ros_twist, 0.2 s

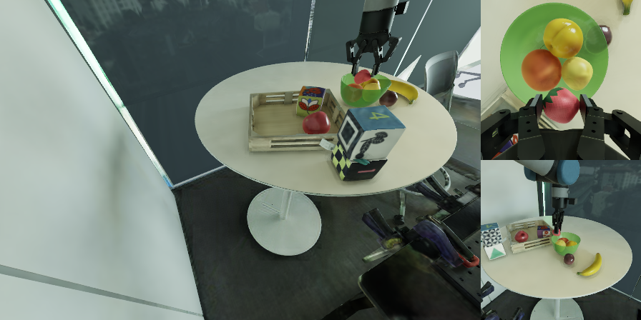R 604 -93 132, -14 -4 -99, -94 -32 15, 44. Camera 218 511 379, 66 -24 -72, -42 -90 -9

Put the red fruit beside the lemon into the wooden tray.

twist: {linear: {x: 0.022, y: 0.159, z: 0.129}, angular: {x: 0.01, y: -0.08, z: -0.13}}
gripper: {position: 0.004}
